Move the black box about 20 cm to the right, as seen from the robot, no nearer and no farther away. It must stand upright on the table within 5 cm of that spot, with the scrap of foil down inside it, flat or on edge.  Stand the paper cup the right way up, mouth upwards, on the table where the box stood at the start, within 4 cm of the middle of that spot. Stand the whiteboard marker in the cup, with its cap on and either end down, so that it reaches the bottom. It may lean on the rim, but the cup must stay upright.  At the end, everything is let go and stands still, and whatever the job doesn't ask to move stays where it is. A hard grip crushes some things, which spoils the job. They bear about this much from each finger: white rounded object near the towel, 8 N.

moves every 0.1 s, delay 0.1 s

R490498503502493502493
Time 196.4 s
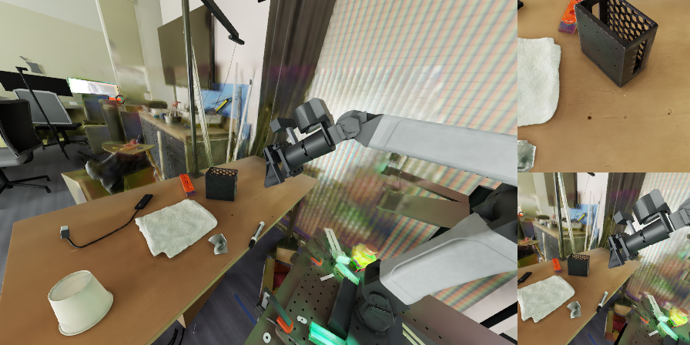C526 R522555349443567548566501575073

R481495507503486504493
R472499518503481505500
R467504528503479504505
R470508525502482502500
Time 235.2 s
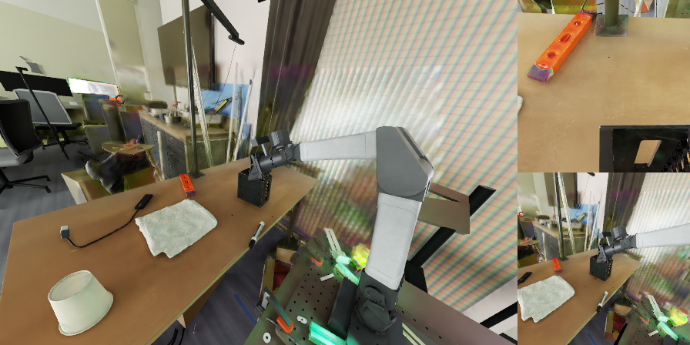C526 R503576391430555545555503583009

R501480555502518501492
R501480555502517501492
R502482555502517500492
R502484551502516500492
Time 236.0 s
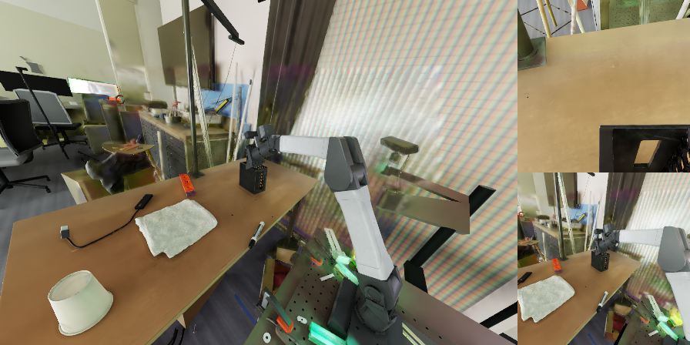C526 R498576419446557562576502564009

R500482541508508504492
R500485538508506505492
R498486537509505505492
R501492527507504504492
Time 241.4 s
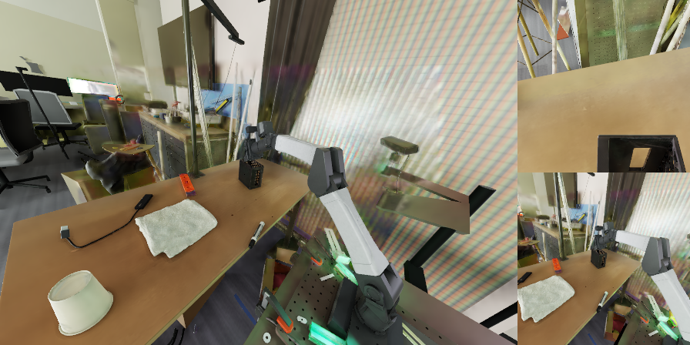C526 R496565434446544572580501559032

R492491469501492500507
R490507457498490498505
R486508467499491499500
R480507467501490501500
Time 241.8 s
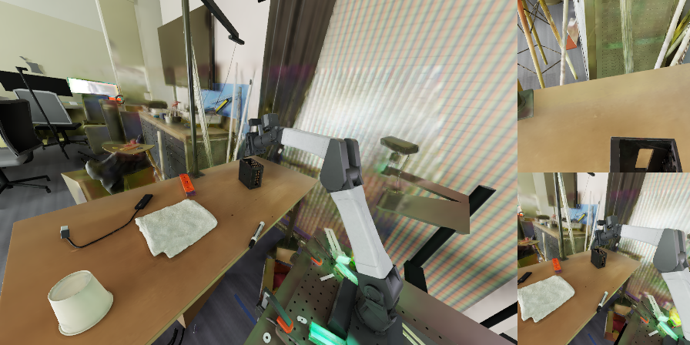C526 R497562424443545568577501564039

R480509466502490501500
R483512460501490500500
R484508468501491501500
R482504468502491502506
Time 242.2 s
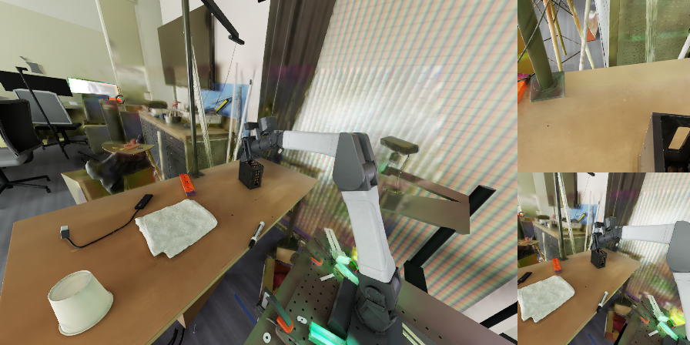C526 R493565412438547563572502570039

R482505466503491502506
R483509460502491501505
R484508466501491501500
R483507466502491502500
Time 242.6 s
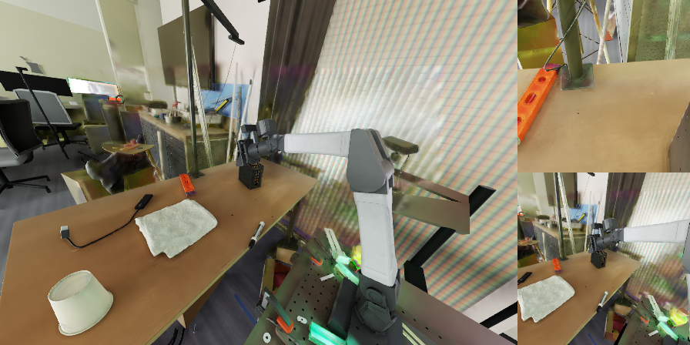C526 R490566402433546559567502574045

R484508465502491502500
R485511460501491501500
R485509466501492501500
R484508465501491502507
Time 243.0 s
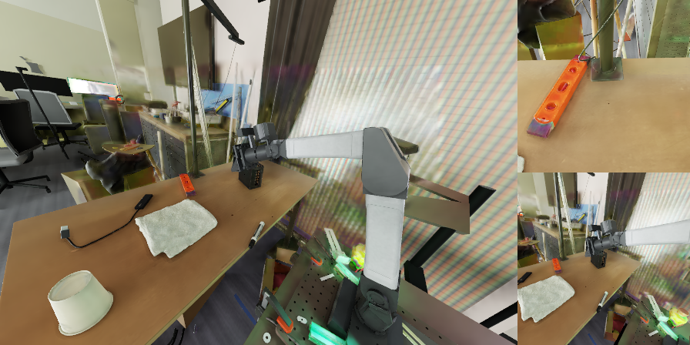C526 R486568390429545554561502579045

R485509464501491502507
R485512459501491501505
R486510465501492501500
R485510464501492501500
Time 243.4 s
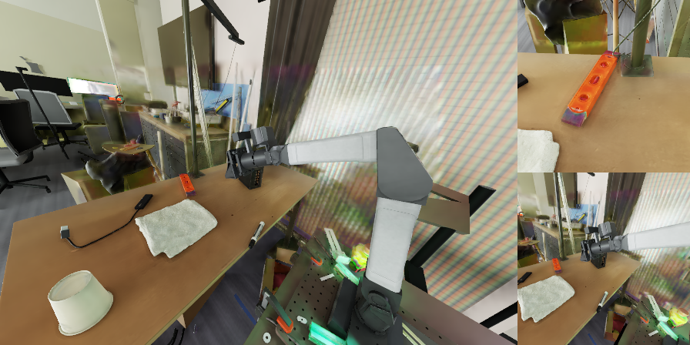C526 R482569377423543547553502585052

R486510465501492502500
R486512460501492501500
R488511467500493501500
R487510466500493501507
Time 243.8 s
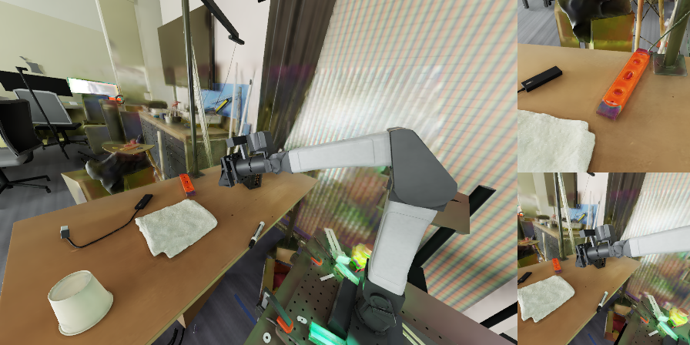C526 R478571364419542541546502589052

R488510466501494501507
R488512461500493501500
R489512467500494501500
R488512467500494501500
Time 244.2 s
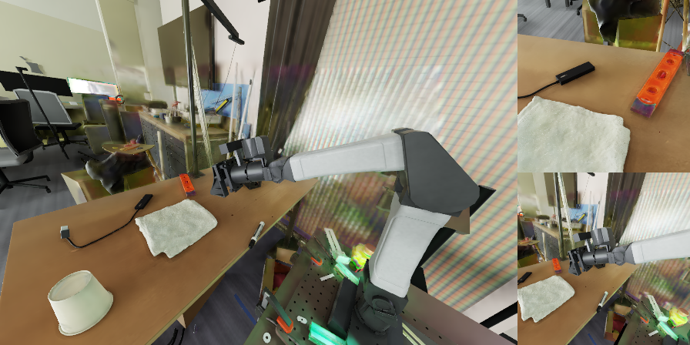C526 R475572353415541534538502593059

R489512466500494501500
R488513461500494501500
R489511466499495501500
R489511467499495501507
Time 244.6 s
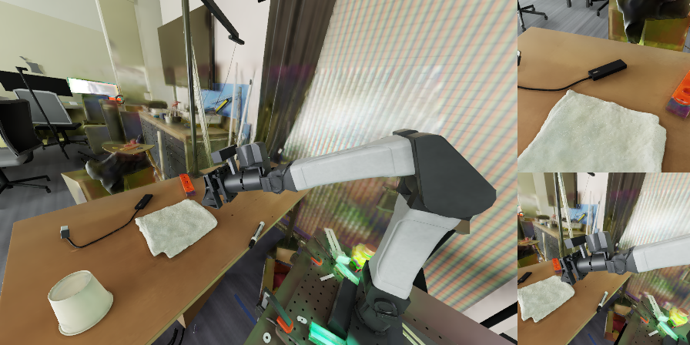C526 R471574341412540527530501595059

R490511467500495501507
R489513462500494501505
R490512467500495500500
R490512466499495501500
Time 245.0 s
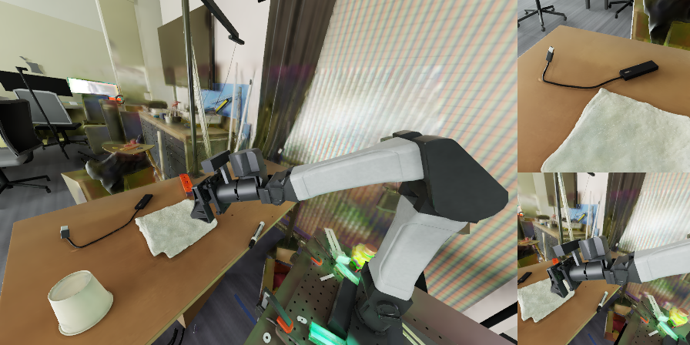C526 R469575331410539521524501597066

R490512467499495501500
R489515462500494500500
R490514467499495500500
R490515466499494500508
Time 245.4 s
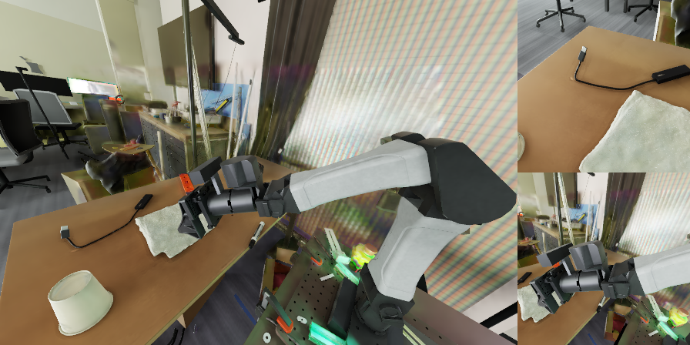C526 R465576319408537515516501599066

R490519466499495499508
R490524461500494498505
R491525466499495497500
R491529466499494496500
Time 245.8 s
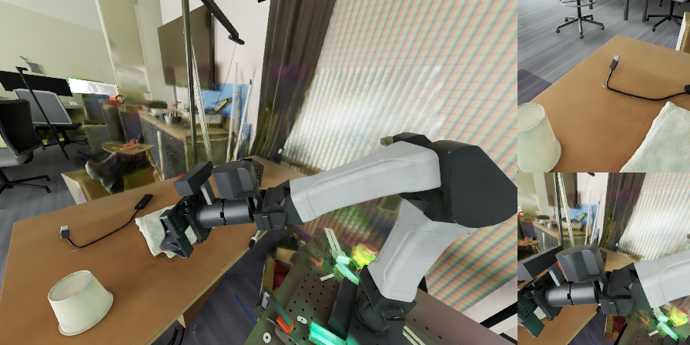C526 R462574308406534507508501600074

R491533470499495495500
R491533470500495495500
R492531474499496495500
R493526478499497496500
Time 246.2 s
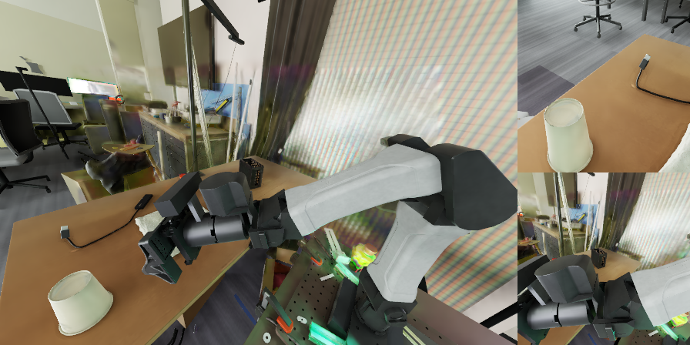C526 R460577298406535501501500600074

R493523484500498497500
R493522486500498497500
R493522487500498497500
R493522488500499497500
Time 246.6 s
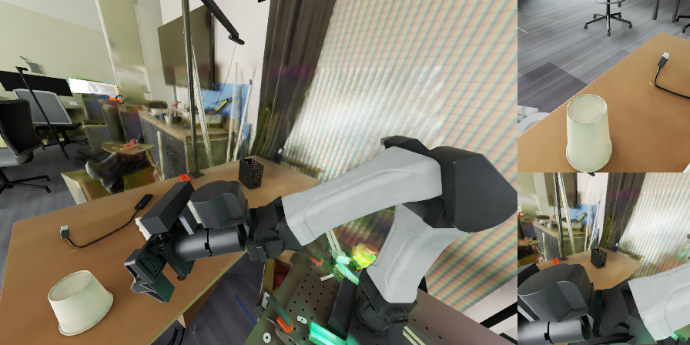C526 R459579292406535497497500600074

R493520490500499497500
R493519490500499497500
R493519490500499497500
R492518490500499497500
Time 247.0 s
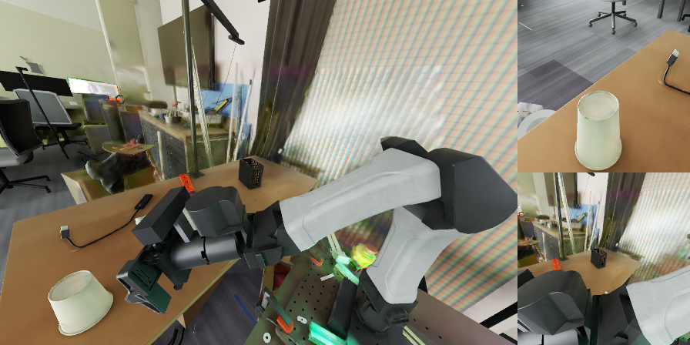C526 R459580289407536496496500600074

R492516493
R493515495
R494514498
R494515498
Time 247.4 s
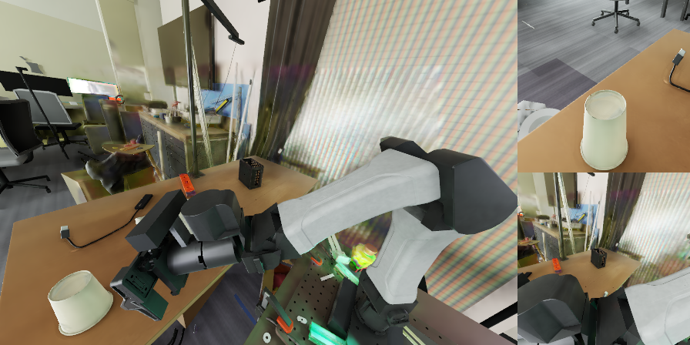C526 R459581288407536495495500600074

R494515498
R494515498
R496513498
R498509498
R498502499
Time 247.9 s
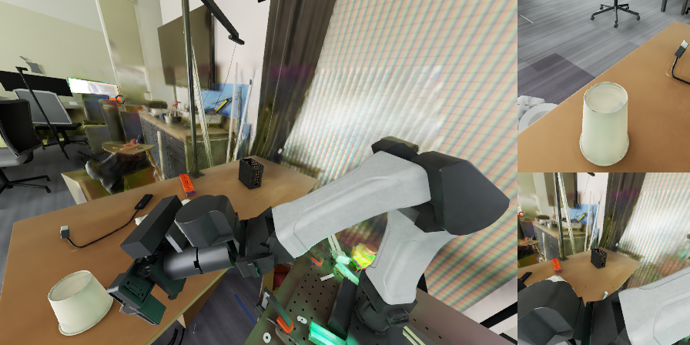C526 R458585287408538495495500600074

R498498500
R499498500
hold
hold
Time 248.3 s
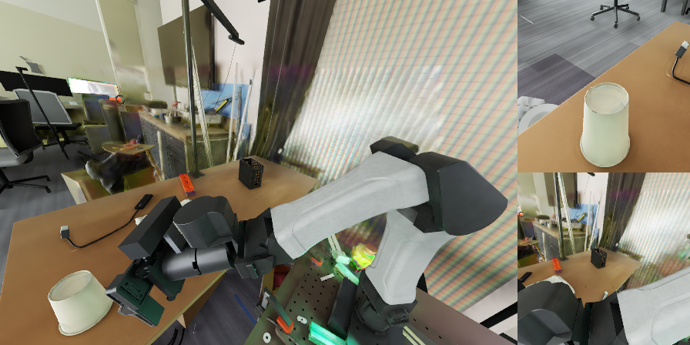C526 R457584287408538495495500600074

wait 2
R491494500499500505500
R481486499499500510500
R468489500499500513500
R458494501499500514500
